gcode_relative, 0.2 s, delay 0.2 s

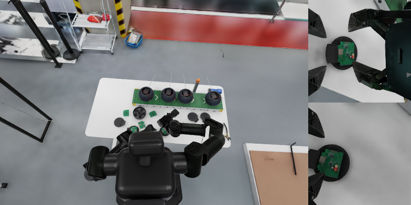R 352 -128 42, 10 0 -99, -76 -65 -8, 70. L 317 -84 26, 34 -66 -67, -89 -46 1, 58. Camera -147 -27 1395, 48 -2 -88, -2 -100 1

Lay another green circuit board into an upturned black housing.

T1 G91 G1 X7.0 Y14.8 Z4.0 A0.4 B-6.7 C13.3 S65.0
T2 G91 G1 X21.0 Y42.0 Z1.4 A4.9 B2.1 C-1.4 S65.6
